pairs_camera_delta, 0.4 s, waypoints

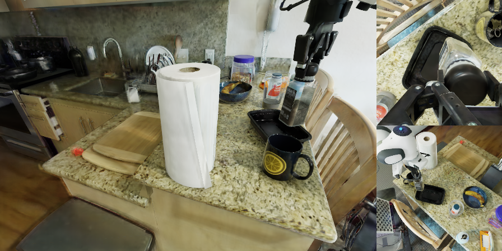R 312 -139 480, 3 86 52, -83 31 -46, 53. Camera 388, -3 -85 -52

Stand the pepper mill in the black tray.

position x=+5 y=+18 z=+50 rotation rx=+0.4 ry=-0.5 rz=-0.6 grip=-17
